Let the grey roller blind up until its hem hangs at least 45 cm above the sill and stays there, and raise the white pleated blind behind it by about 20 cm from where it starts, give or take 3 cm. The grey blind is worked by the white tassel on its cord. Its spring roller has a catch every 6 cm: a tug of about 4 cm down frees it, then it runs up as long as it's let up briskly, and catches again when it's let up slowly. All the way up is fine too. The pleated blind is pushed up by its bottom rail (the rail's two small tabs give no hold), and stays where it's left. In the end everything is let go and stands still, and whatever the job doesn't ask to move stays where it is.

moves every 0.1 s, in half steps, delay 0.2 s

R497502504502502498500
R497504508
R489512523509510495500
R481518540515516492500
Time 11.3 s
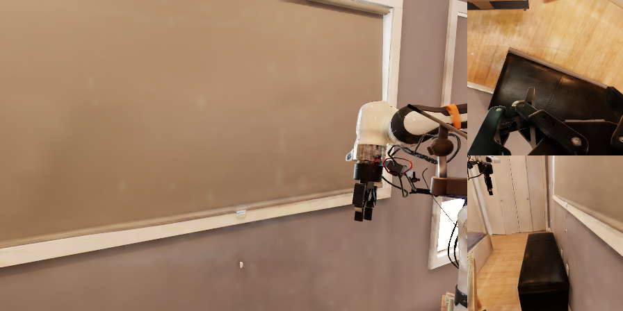C508 R592581466488597481439478424088e716515447

R467528566526524487500
R457536585533532482500
R440544607541538481500
R428548622545544480500
R414554632551544482500
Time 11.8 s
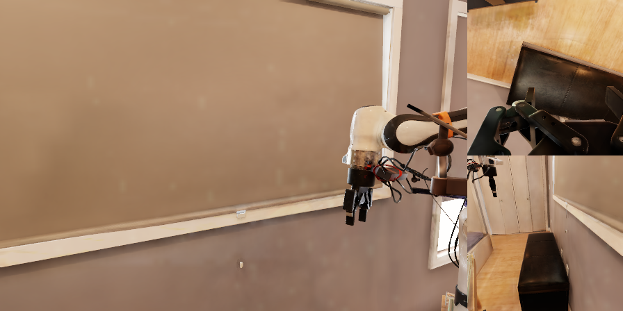C508 R588587476493600497428493431088e707512446

R405556637554544487500
R398558636555540493500
R394560633555538499500
R390562629552532505500
R387564626551528509500
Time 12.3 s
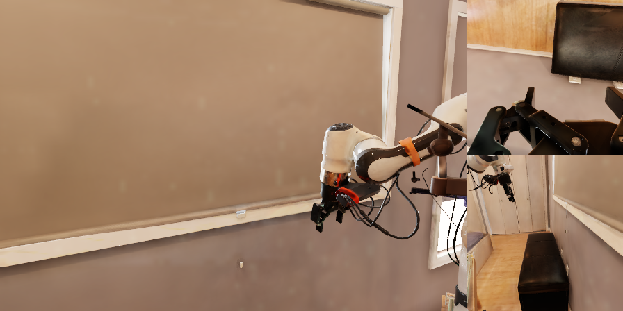C508 R574599502504594534412520456088e685507451

R382568620549522514500
R376572615546516520500
R369580606541508524500
R370586602537504525500
R372594596533500526500
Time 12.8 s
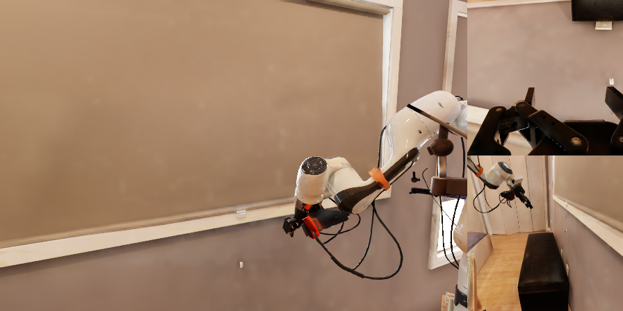C508 R556611525503576565407525475088e662508470

R375598591531498526500
R378604583529492528500
R381608575527488528500
R390608566521484525500
R397606559517482522500
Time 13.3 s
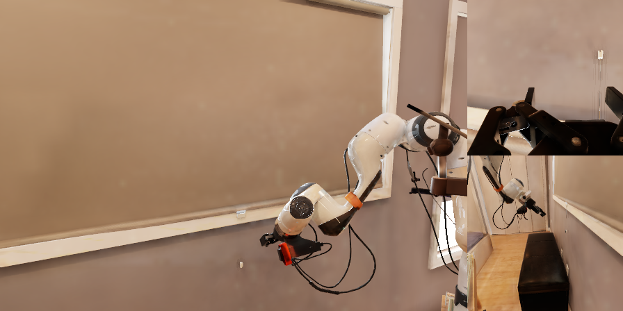C508 R536630541487560579405514473088e643520493

R407598550512480520500
R414592543508480519500
R427580533504480515500
R436568528500482512500
R447552519501484510500
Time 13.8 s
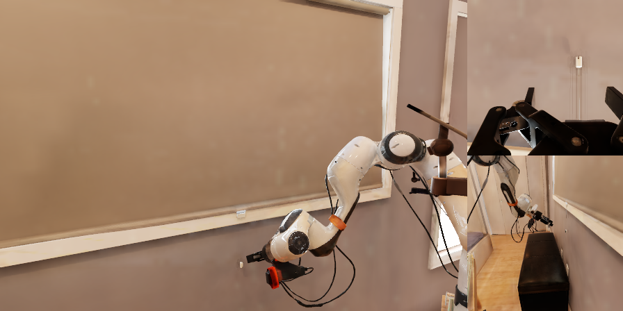C508 R523649550471552580407505463088e631534503

R456538514499488508500
R464524509499490506500
R471514506499492506500
R477504505501494504500
R481500504
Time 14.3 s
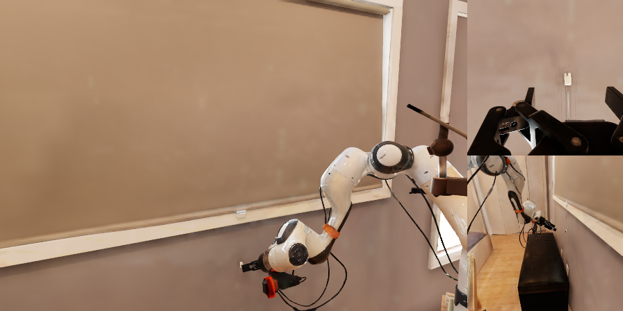C508 R518658553464551578410501457088e627542507

R484498502
R486498502
R486498502
R490498503
R492500503
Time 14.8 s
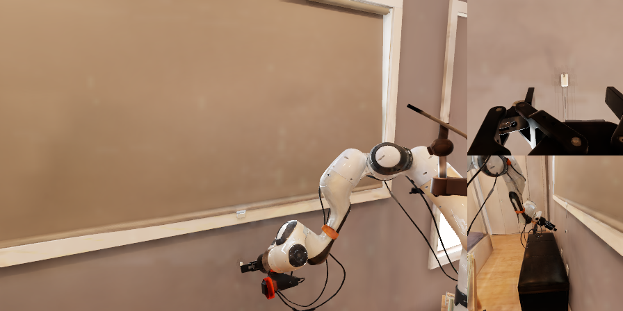C508 R516658553462551578410501456088e626543507

R496500501
hold
hold
hold
hold
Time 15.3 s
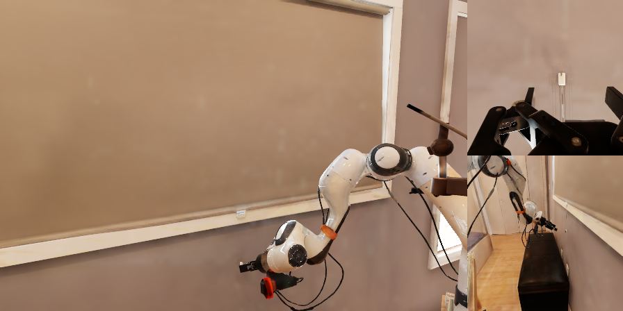C508 R515658553461550577411501455088e625543507

R492506517500500500482
R484514532500500500482
R468526558500500500468
R458536577498500500477
R453540581498500498470
R451542580500500498479
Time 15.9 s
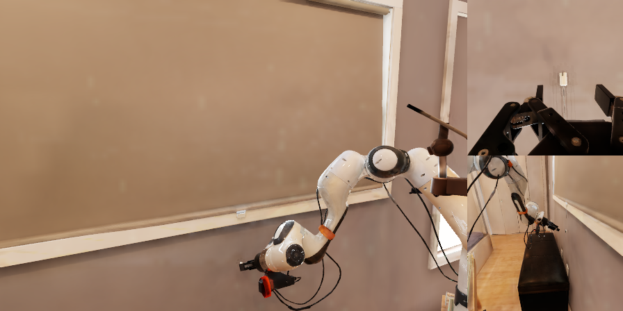C508 R513660559461550577410499456059e624547509

R457536563500500498477
R463530550501500496487
R474520531501498496487
R481510520501498496492
R489504511500498498472
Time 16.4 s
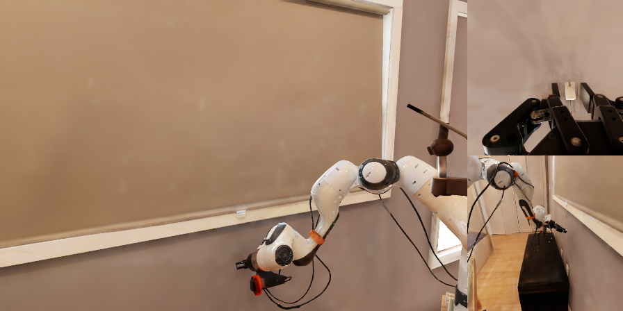C508 R507666571462550578410499456028e621556513

R493500507500498498476
R496498503501498496477
R497498504501498496487
R499498504500500498488
R500500502500500498488
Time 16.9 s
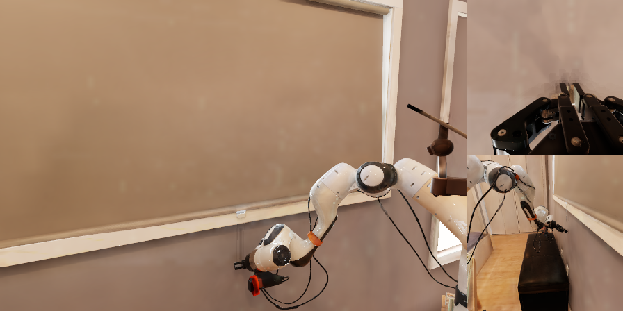C508 R505666572461550577411500455012e621559513

R502502500498500498488
hold
hold
hold
hold
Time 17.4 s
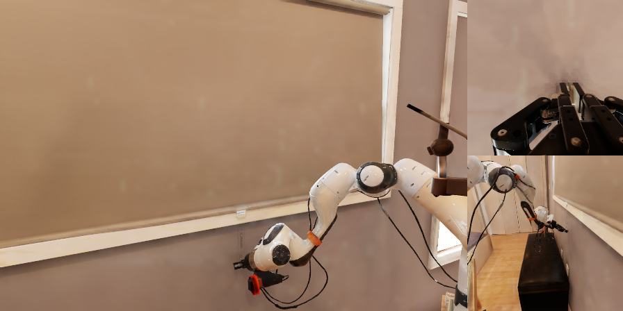C508 R505666572461550577411501455012e621559513

hold
hold
hold
hold
hold
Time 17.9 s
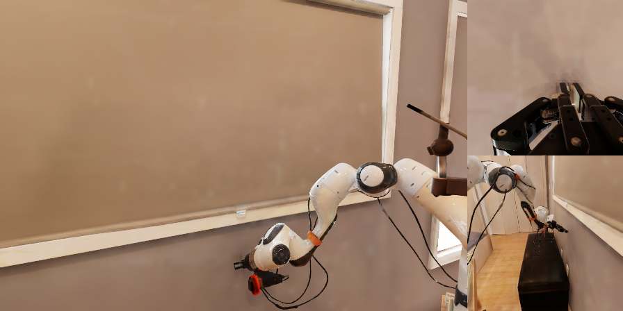C508 R505666572461551577411500455012e621559514

hold
hold
hold
hold
hold
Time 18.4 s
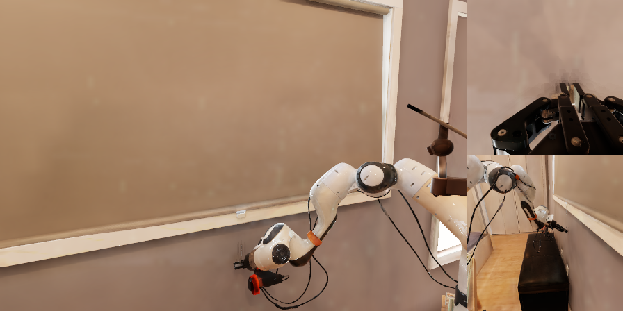C508 R505666572461551577411500455012e621559514

R506522485502502500490
R514542470
R520558456
R527570447
R527564449
R526552455
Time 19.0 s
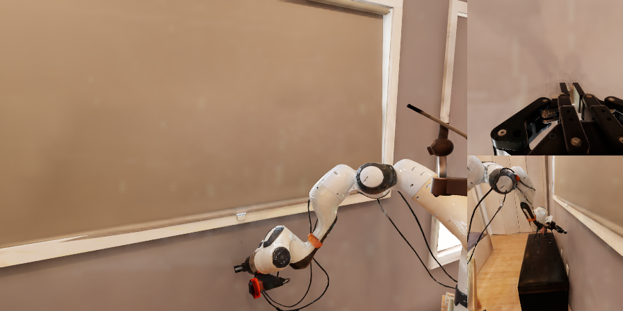C508 R506671568462552577411501455012e620560513

R522532469
R516514482503500504490
R513460490505500505490
R511414495505500505490
R511370495505500505490
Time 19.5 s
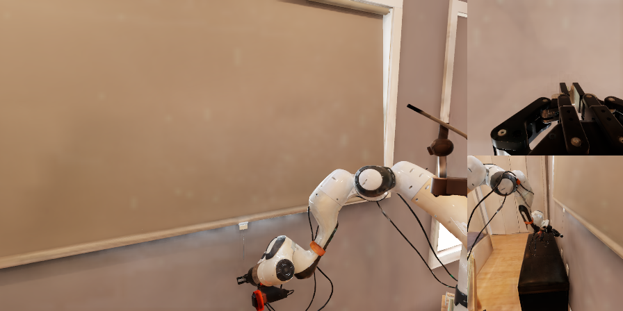C508 R508677563463553576410501456012e619560512

R515340494
R521328493
R527328491
R531332492
R533336494
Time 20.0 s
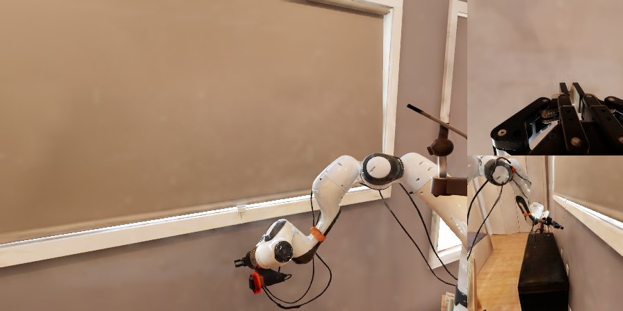C508 R506653563462550577410499456012e624548509

R533340494
R533342492
R531346492
R531346492
R531346492
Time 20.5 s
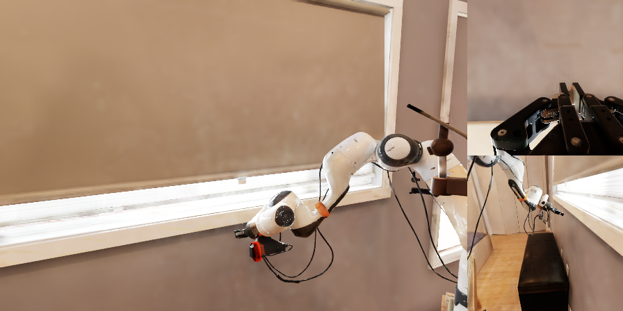C508 R506623563461550577410499456012e633532503

R531348494
R529348494
R529350494
R524350501
R517350510
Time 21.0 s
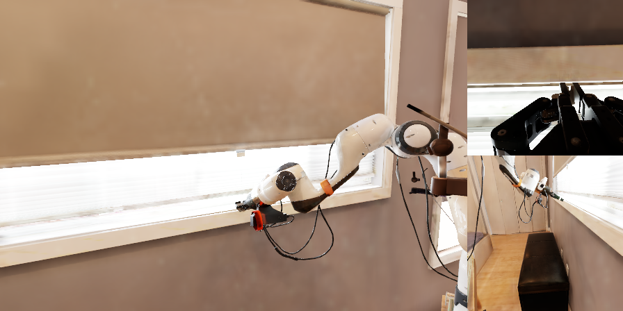C508 R507594562461551577411499455012e641522496

R510348519
R503348527
R498354528
R496358530
R496378528
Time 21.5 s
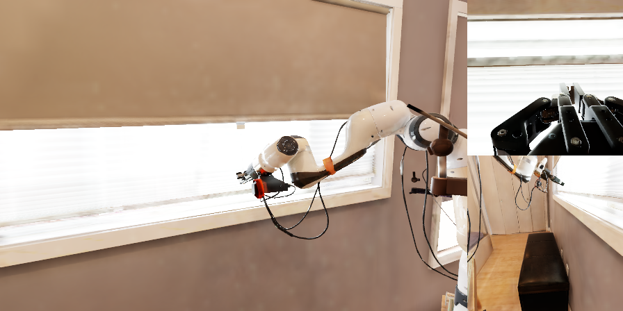C508 R507566565460550577411499455012e647517491

R499394524
R501420520500506498490
R502442516498506498490
R502460514498506498490
R500470512499506496490
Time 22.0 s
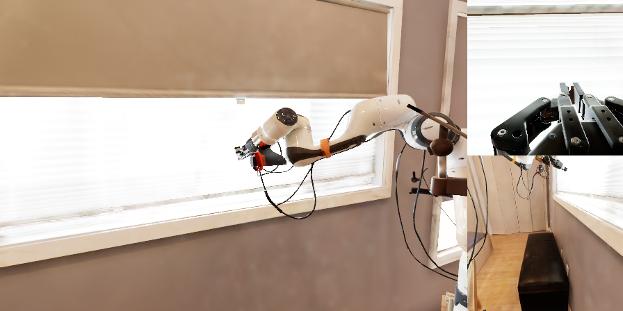C508 R506544569459549577411499454012e648516491

R498476512499506496490
R497478510498506498490
R497478508498506498490
R499478504498506498490
R500478502497504496490
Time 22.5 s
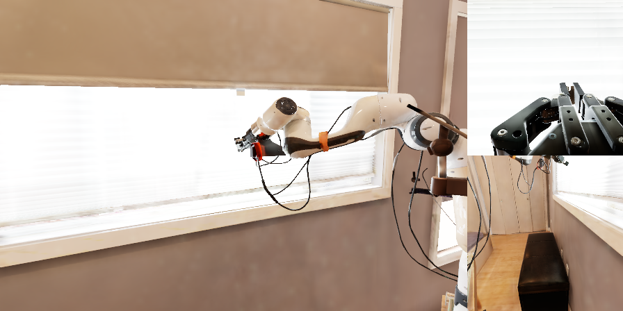C508 R506537571459548577411499454012e647517491

R500476500497504496490
R500470500
R502466500500506498490
R502478500500506498490
R502490498498506498490
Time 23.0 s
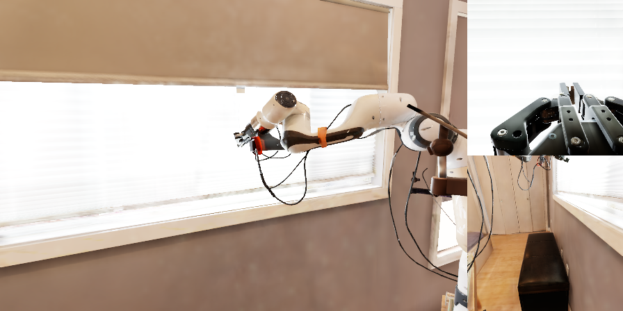C508 R506532571459549577412499453012e646517492

R502500500498506498490
R502502500498506498490
R502502500498506498490
R502502500498506498490
hold
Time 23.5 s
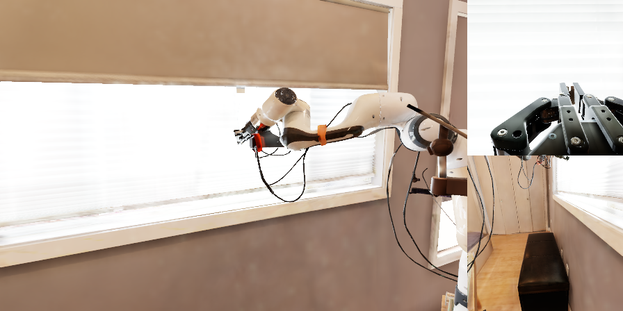C508 R506531571460549577411499454012e646517491

hold
hold
hold
R501508504
R499518504
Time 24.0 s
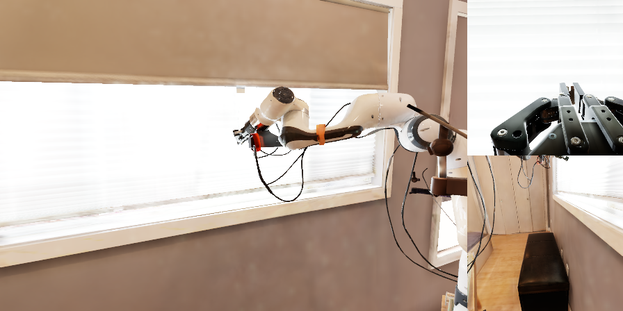C508 R505531571462550577410500456012e645518492

R499522504500500500524
R498522502502500500524
R503514496502500502524
R505508491502500502515
R513510481504500503507
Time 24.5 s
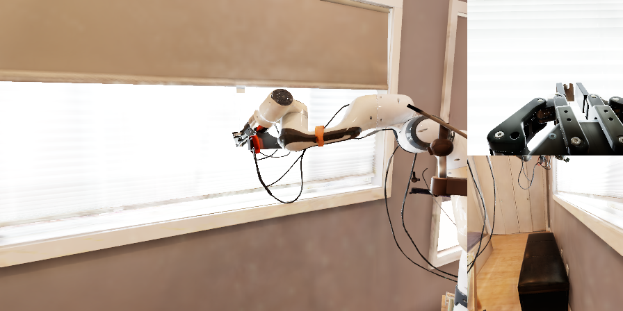C508 R505534572462551577410500456029e644518492

R519516474505500505500
R549550468509500505500
R575578465515500508500
R604610479519502509500
R626634492519502509500
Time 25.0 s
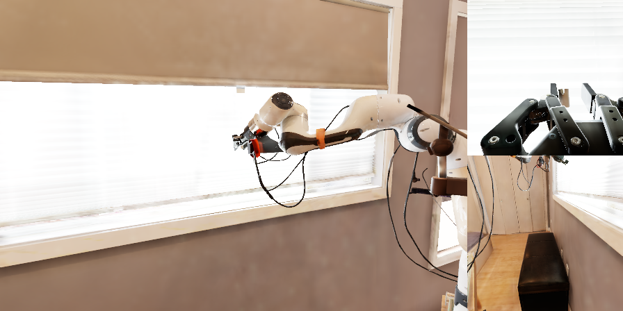C508 R505539568461550578410500455036e647517490

R634648509517502508500
R633656517517500508500
R622660524515500508500
R610662526513498508500
R587656526511496508500
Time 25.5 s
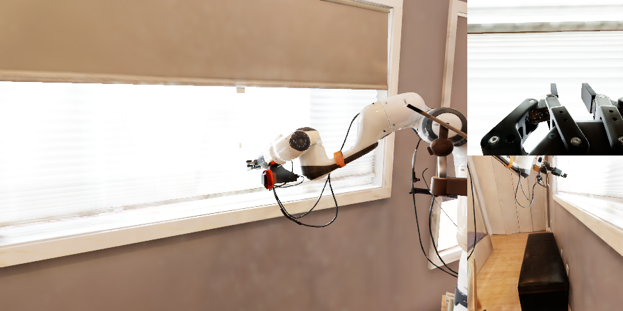C508 R522564573462537585409502458036e654512486

R567648527509496507500
R545628524507496507500
R527610522505498507500
R517580512503498504500
R512556504
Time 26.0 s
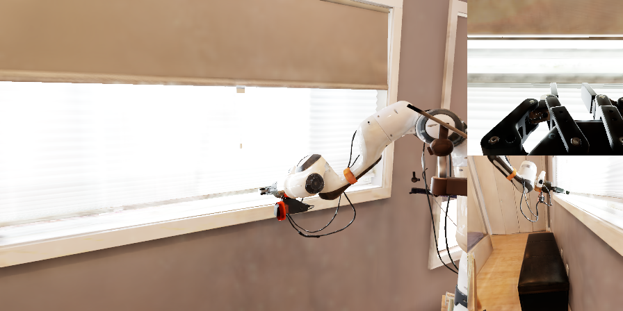C508 R532589580461528588409502459036e654513489

R510532497
R509516493
R507510491
R508510489
R509510489
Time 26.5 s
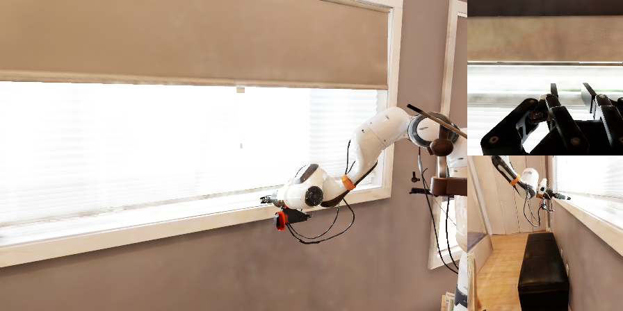C508 R532594582461527588409502459036e651515492

R509512489
R511512491
R511508493
R509502495
R506496497
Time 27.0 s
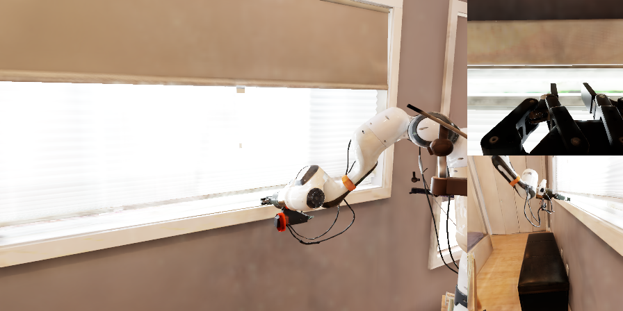C508 R532596581460527588409501458036e651515492

R506494499
R504494501
R504496501
hold
hold
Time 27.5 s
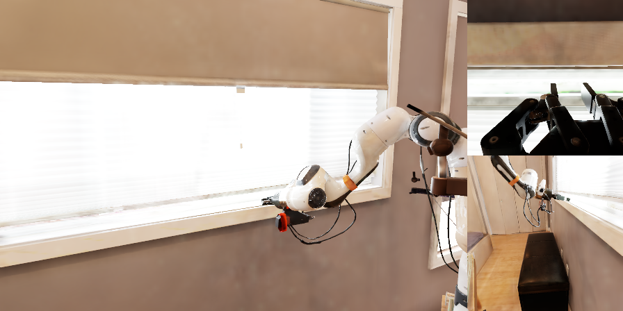C508 R533595581460527587409501458036e652515492

hold
hold
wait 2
R486506516500496502500
R474510533501494504500
R460514561499494504500
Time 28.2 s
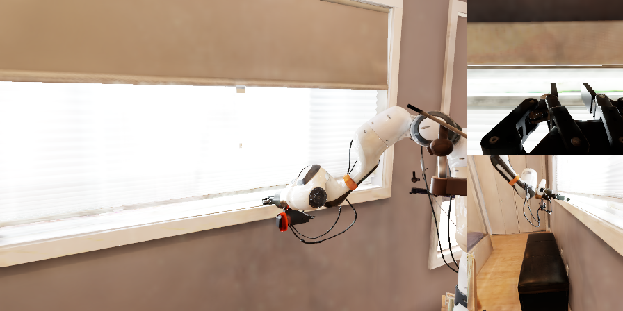C508 R533595581459527587410501457036e652515492

R446520586
R439522597
R434520600
R440520585
R447516570
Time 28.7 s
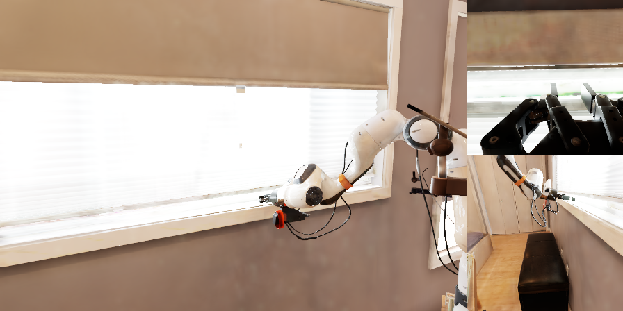C508 R529596592457526586410499456036e649518498

R458506545
R468496528
R476484517
R482476514
R486442512
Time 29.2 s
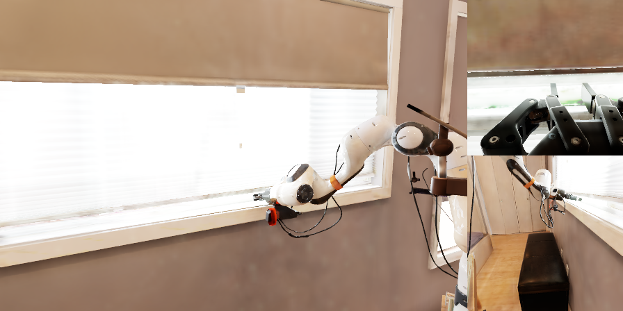C508 R524595599456526586411498455036e646523503

R488406513
R490362513
R490326513
R490308513508502501500
R490304513508502503500
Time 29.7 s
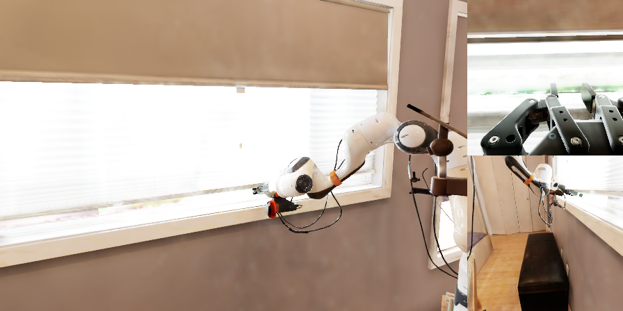C508 R524585599456530585411499455036e648521501

R490312513506502503500
R490322513
R490346513
R490366513
R490402513
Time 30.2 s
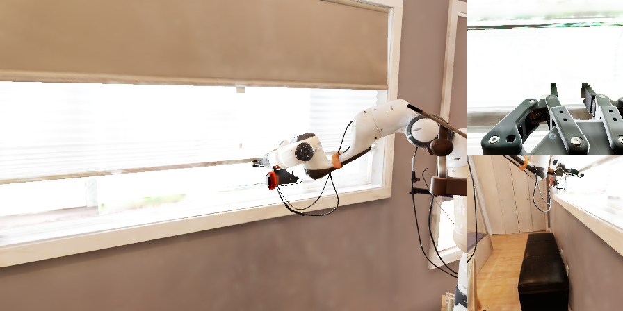C508 R524555599457528586410499455036e653516496

R490428513
R491456511
R492474511
R496490501
R501502492
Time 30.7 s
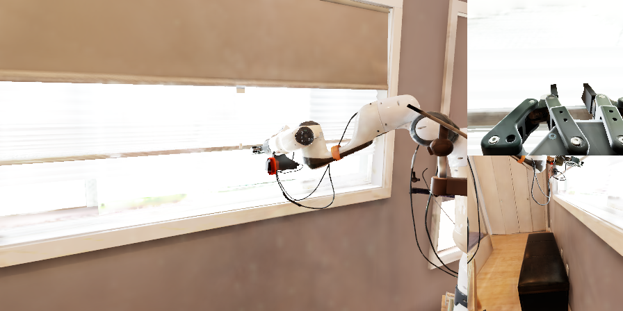C508 R524545599457527586410499455036e654514494

R515512464502500500514
R528522437502500500514
R546524409502502500540
R561522391500502500540
R567512392500504500538
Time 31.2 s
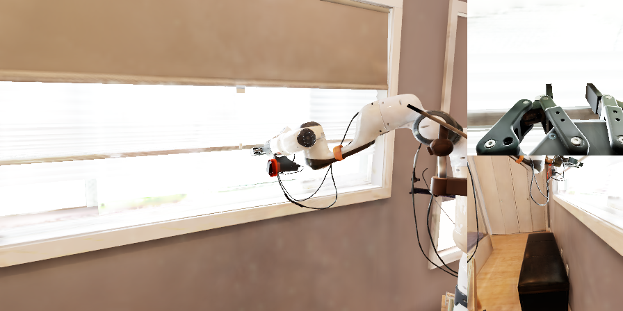C508 R525547593455527585411499454050e657512490

R570506400502506500532
R562502423502506500524
R552502442502508498515
R538502469502508500507
R526504487500508500500
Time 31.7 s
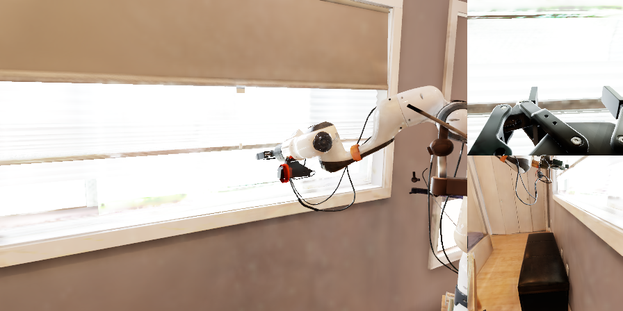C508 R533548576454527585412500452088e665507478

R516504498500508500500
R510504503500508500500
R507504505500508502500
R505502505500506502500
hold
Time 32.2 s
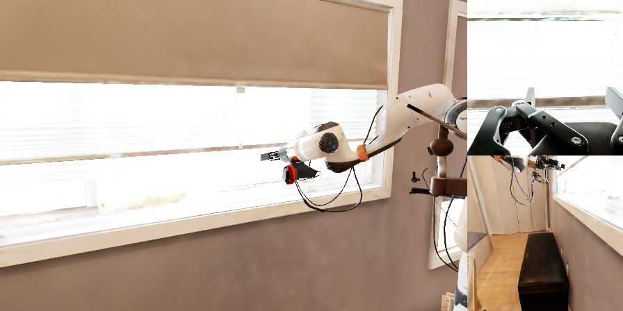C508 R536548574455526585412500453088e667506474

hold
hold
hold
hold
hold
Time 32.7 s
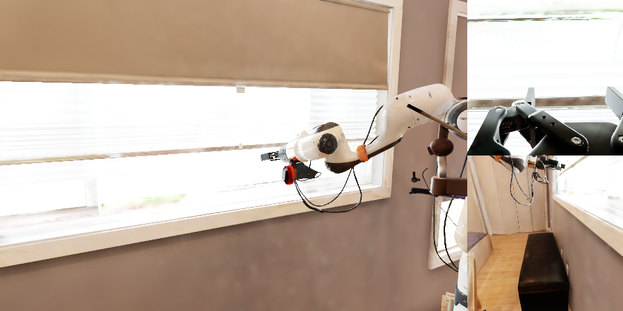C508 R536548574457526586411500455088e667506474

hold
hold
hold
hold
hold
hold
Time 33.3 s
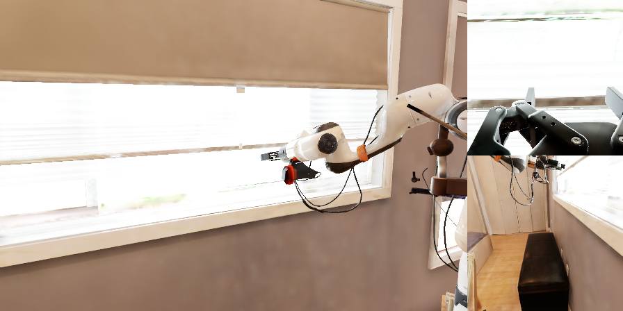C508 R536548574457526586411499455088e667506474

hold
hold
hold
hold
hold
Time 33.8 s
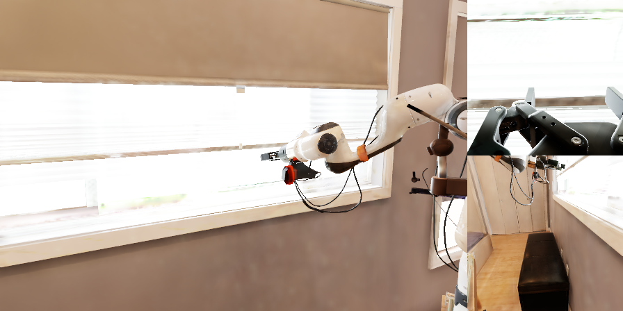C508 R536548574457526586411499455088e667506474

hold
hold
hold
hold
hold
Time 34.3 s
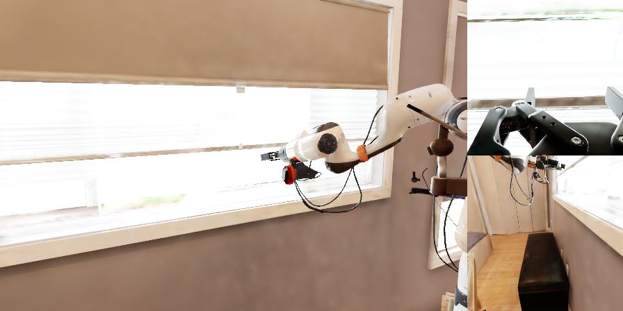C508 R536548574457526586411499455088e667506474

done
